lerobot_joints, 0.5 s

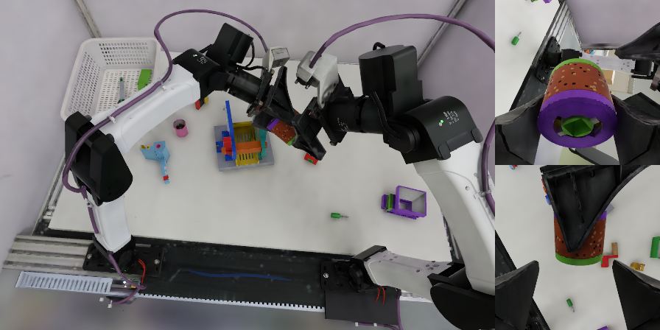R joints 31 71 92 -62 -20 -24, 235 -113 334, 44 66 -61, 87 -48 11, 84. L joints -36 110 104 -39 60 -38, 263 -79 292, -21 -92 -33, -29 -27 92, 68. Camera -122 -14 829, 46 2 -89, 7 -100 1
{"right_j1.pos": 30.9, "right_j2.pos": 70.6, "right_j3.pos": 92.0, "right_j4.pos": -62.0, "right_j5.pos": -19.7, "right_j6.pos": -24.3, "right_grip.pos": 99, "left_j1.pos": -36.1, "left_j2.pos": 109.5, "left_j3.pos": 103.9, "left_j4.pos": -38.9, "left_j5.pos": 59.7, "left_j6.pos": -37.6, "left_grip.pos": 79}

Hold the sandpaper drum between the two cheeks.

{"right_j1.pos": 34.6, "right_j2.pos": 73.6, "right_j3.pos": 88.1, "right_j4.pos": -53.6, "right_j5.pos": -15.7, "right_j6.pos": -21.0, "right_grip.pos": 99, "left_j1.pos": -36.0, "left_j2.pos": 110.1, "left_j3.pos": 104.5, "left_j4.pos": -39.8, "left_j5.pos": 59.3, "left_j6.pos": -37.4, "left_grip.pos": 32}
